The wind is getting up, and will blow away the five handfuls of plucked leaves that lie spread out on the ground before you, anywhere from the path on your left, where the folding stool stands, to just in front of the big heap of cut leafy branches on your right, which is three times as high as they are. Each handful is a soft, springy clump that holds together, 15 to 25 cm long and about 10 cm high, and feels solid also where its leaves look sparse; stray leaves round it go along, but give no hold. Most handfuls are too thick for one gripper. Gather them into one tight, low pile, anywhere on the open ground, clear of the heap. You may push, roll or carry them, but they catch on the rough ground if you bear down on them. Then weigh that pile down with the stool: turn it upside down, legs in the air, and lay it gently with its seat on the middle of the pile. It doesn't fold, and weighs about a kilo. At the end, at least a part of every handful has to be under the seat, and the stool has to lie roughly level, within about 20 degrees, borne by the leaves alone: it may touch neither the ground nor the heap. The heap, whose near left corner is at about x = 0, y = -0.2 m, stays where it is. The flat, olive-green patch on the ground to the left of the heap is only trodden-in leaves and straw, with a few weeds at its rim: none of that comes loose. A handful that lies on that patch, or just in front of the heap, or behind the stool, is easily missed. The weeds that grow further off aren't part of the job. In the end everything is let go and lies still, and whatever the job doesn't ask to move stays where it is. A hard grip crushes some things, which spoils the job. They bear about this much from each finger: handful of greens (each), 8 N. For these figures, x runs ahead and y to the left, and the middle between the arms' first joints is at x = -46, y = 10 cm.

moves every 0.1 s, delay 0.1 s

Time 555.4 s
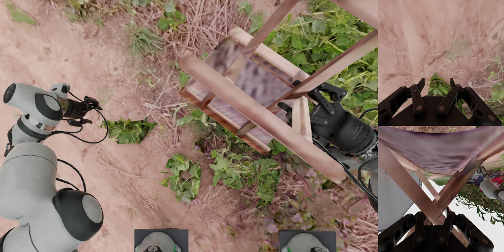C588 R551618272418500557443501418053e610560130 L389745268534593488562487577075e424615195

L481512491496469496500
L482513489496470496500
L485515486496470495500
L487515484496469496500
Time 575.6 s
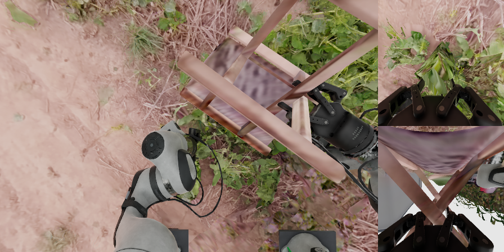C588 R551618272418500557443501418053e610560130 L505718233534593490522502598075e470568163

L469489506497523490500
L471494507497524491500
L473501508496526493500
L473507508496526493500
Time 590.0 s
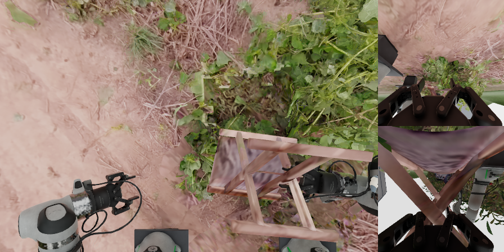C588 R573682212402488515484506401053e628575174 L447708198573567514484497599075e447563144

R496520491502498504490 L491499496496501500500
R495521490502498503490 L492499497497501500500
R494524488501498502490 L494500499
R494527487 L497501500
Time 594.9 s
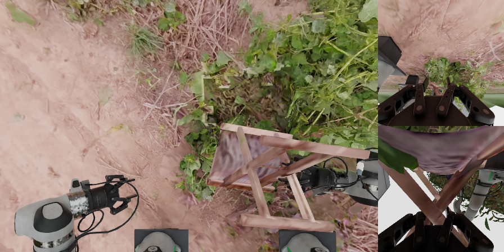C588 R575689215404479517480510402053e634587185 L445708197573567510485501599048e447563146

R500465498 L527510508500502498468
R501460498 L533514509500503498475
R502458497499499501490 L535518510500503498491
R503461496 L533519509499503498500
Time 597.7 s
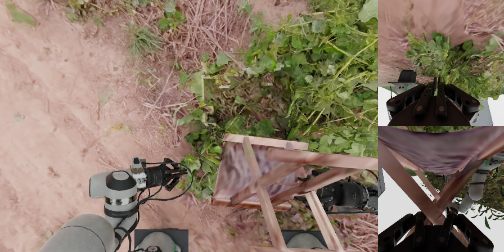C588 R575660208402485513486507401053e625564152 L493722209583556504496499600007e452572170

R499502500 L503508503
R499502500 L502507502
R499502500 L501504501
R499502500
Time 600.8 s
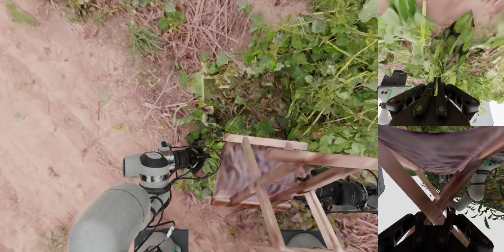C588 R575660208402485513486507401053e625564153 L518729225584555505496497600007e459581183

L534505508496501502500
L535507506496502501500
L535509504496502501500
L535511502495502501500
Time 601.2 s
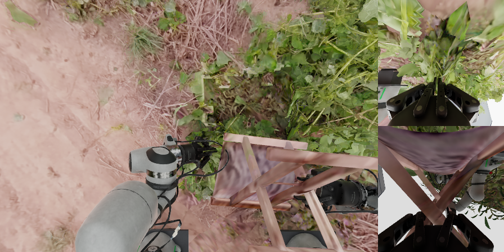C588 R575660208402485513486507401053e625564153 L525726232583555507494496600007e462580183

L529513496495502501500
L527515496495502501500
L525515498495502500500
L524515499495501500500
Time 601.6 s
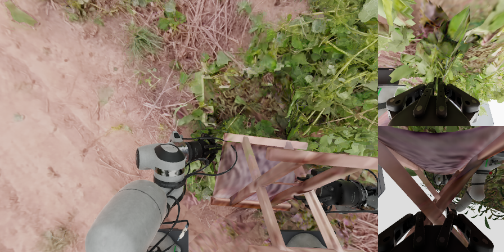C588 R575660208402485513486507401053e625564153 L530725234583556506495496600007e465581183

L521515498495501500500
L519516498496501500500
L518516497496501500500
L516515500496501500500
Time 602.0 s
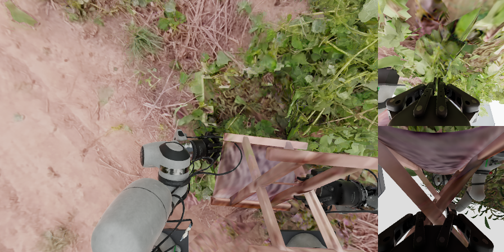C588 R575660208402485513486507401053e625564153 L534725234583556505496497600007e466581184

L514513505496500500500
L513512506496499500500
L511512504497500500500
L509512503497500500500
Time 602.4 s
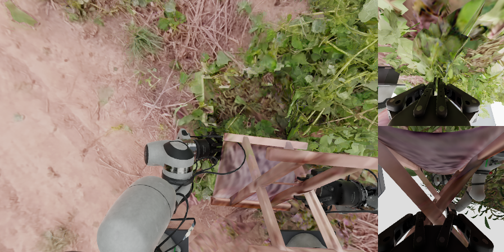C588 R575660208402485513486507401053e625564153 L537726235583555504497498600007e467582185

L506512502497499501500
L505512501497499501500
L505512501497499501500
L504511500497499500500
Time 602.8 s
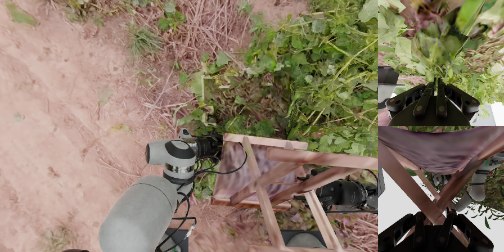C588 R575660208402485513486507401053e625564153 L538726236583556504497498600007e467583185

L504511500
L502510499
L500509498
L498509496
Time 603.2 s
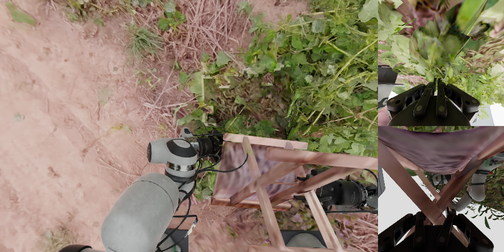C588 R575660208402485513486507401053e625564153 L540727237583555504496499600007e468584186

L497508495
L496508495
L496508494
L496508494
L495508494
L495508494
L495508494
L488501492499501502500
L480494490498501503500
L470489487498502503500
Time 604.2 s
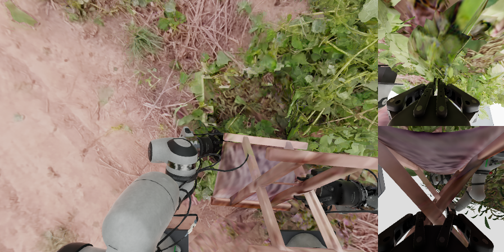C588 R575660208402485513486507401053e625564153 L540727237584555504495500600007e468584186

L460484484498502503500
L448482482499502502500
L440480481500502500500
L443480484
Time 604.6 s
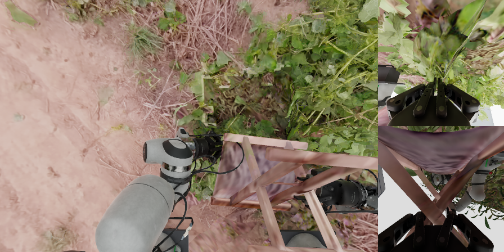C588 R575660208402485513486507401053e625564153 L534726235583556502496501600007e466582185

L443479485501501497500
L447476484501502496500
L457474482501503495500
L457472480502503495500
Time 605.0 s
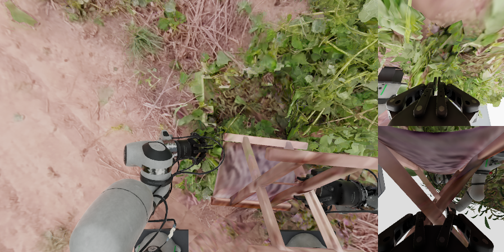C588 R575660208402485513486507401053e625564153 L518726234583556503494503600007e460580182

L456471479502504494500
L460471479502504495500
L458470479502504494500
L461471479503503495500
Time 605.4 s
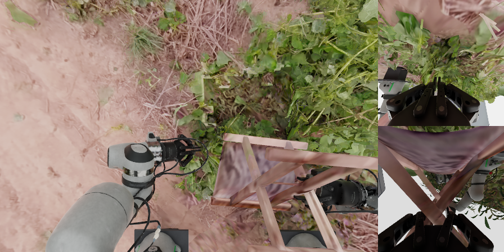C588 R575660208402485513486507401053e625564153 L505724232584554503494503600007e455579181

L465472479503503495500
L472473480503503495500
L478474481502504496500
L482475482502504496500
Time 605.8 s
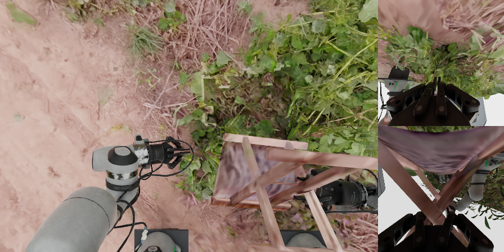C588 R575661208402485513486507401053e625564153 L494721230585552504494503600007e450578179

L484476482502504496500
L486476483502504496500
L487476484502504496500
L488477485502504496500
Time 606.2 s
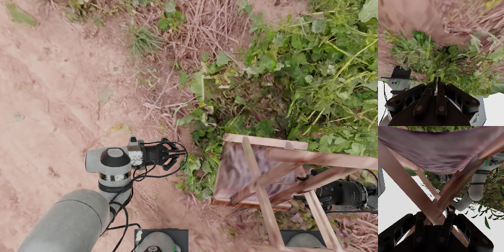C588 R575661208402485513486507401053e625564153 L490721229586551504494503600007e449578178

L489477486502503497500
L489477487503503497500
L491477487503504497500
L494477487503504497500
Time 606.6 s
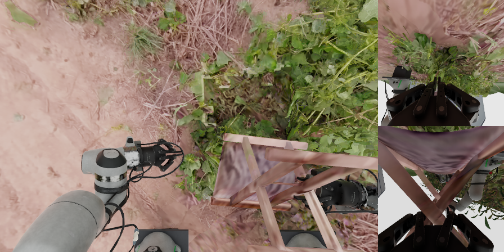C588 R575661208402485513486507401053e625564153 L488720228586551504494503600007e448578178

L496478487502504497500
L497478488502504497500
L498478488502504497500
L498479488502504497500
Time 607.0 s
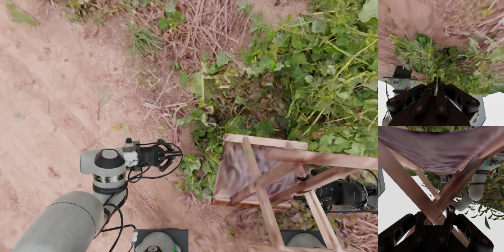C588 R575661208402485513486507401053e625564153 L487720228586550503495503600007e447578177

L497481490502502498500
L497486492
L499492494
L501497496
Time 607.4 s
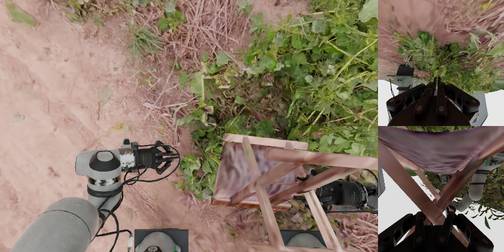C588 R575661208402485513486507401053e625564153 L486715226587548502497501600007e447576174

L502501498
L502503500
L501504502
L501503503
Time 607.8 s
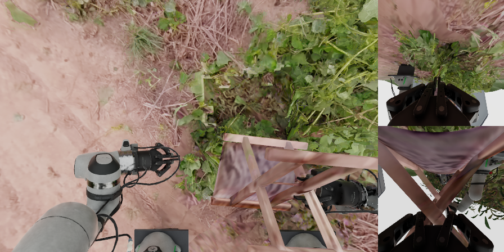C588 R575661208402485513486507401053e625564153 L486714224587548502497501600007e448574173

L501503503
L501503503
L501503503
L501503503
L501503503
L510505509500506499500
L519507515499511498500
L530509521499518497500
L537511525498522495500
L530511522497518496500
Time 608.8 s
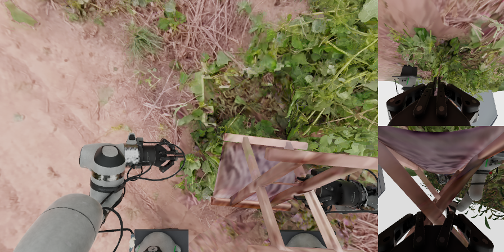C588 R575661208402485513486507401053e625564153 L492714228588548493508499600007e449577176

L530513522496519496500
L530513522496520496500
L524509518496517496500
L528508520497518496500
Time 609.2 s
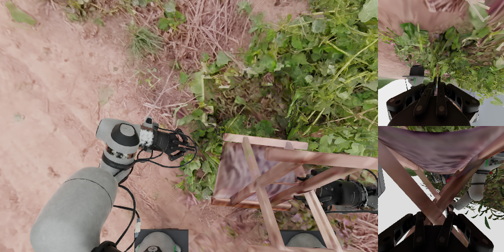C588 R575661208402485513486507401053e625564153 L502716233586545475528499596007e451585186

L532509519497520496500
L525507514497517497500
L530507515497519498500
L533508514497521500500
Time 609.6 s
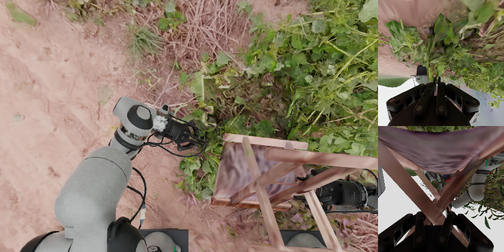C588 R575661208402485513486507401053e625564153 L511718238581542459546498589007e454594194

L525505511497517500500
L530506511497518501500
L533506509497520500500
L525504507498516500500
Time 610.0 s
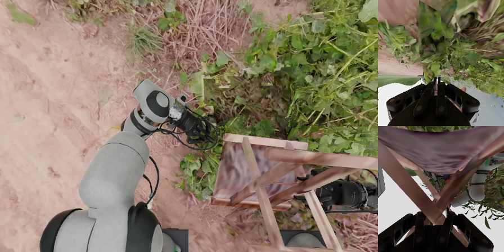C588 R575661208402485513486507401053e625564153 L521719240572541444562498579007e460602200

L530505508498519501500
L533506507498521501500
L525505506498517501500
L525506504498515501500
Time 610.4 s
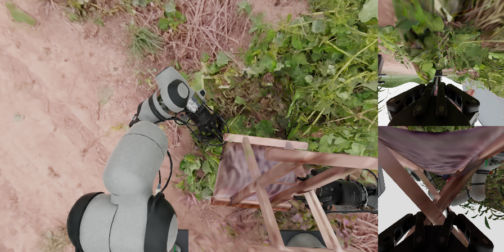C588 R575661208402485513486507401053e625564153 L531720240560541431576498565007e466610204

L523507500498515501500
L523506493498512501500
L525505488498508501500
L524505481498505501500
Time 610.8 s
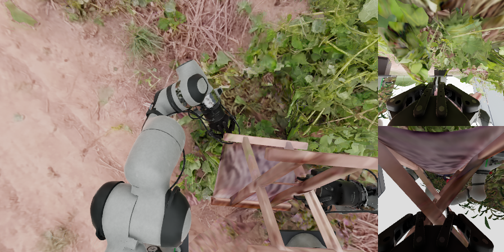C588 R575661208402485513486507401053e625564153 L540721239550541423584498554007e473618206

L521504475498504502500
L511503474
L502503473
L491501475
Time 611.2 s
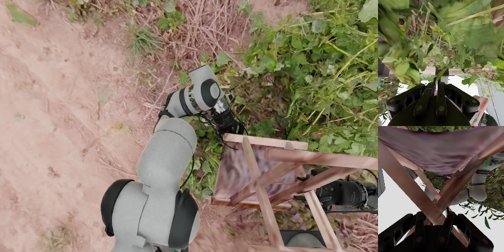C588 R575661208402485513486507401053e625564153 L547723232546539420587499549007e477619206

L482498476
L477494478
L473493479
L471493479
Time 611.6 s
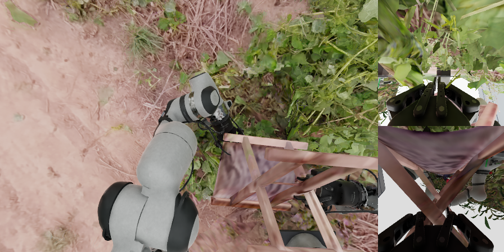C588 R575661208402485513486507401053e625564153 L545725226545538419587501549007e476616205

L470494479
L470495479
L470496479
L469497478503500501500
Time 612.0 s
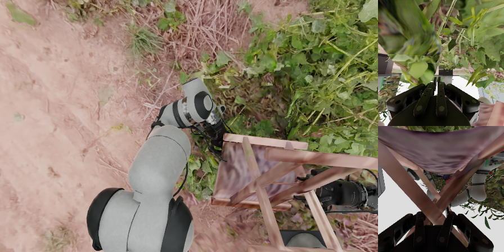C588 R575661208402485513486507401053e625564153 L538724221546538420587501550007e474610203

L469498478503500501500
L468498478503500501500
L468498478503500501500
L468498479503500502500
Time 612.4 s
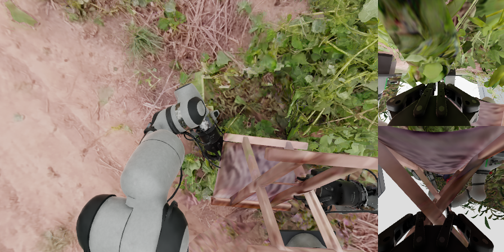C588 R575661208402485513486507401053e625564153 L532724216546538420587500550007e471606201

L469498479503500502500
L469499479503500502500
L469499478503500502500
L468498479503500501500
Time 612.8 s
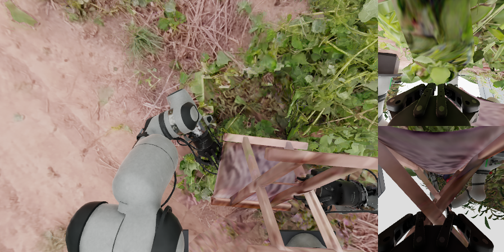C588 R575661208402485513486507401053e625564153 L525723211546538420587500550007e469602199

L468497480503500501500
L464492482503499501500
L461488483503498502500
L456482484503496502500
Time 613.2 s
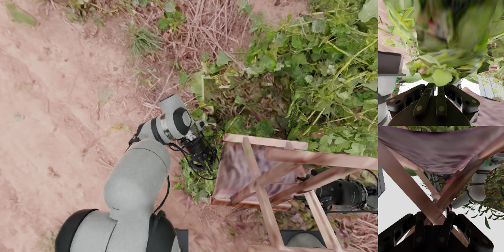C588 R575661208402485513486507401053e625564153 L518723206547537420586500550007e466598197

L452477484503496502500
L450475485503495501500
L449473487502495501500
L449475489503493501500
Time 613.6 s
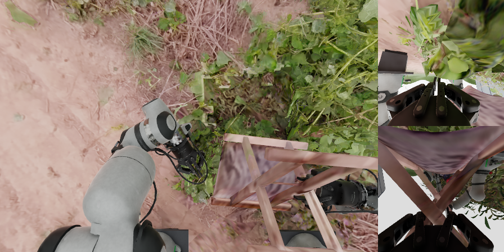C588 R575661208402485513486506401053e625564153 L505719204549539422584500554007e462592193

L449476491503492502500
L456480492503492502500
L457482494502492502500
L459484495502493502500
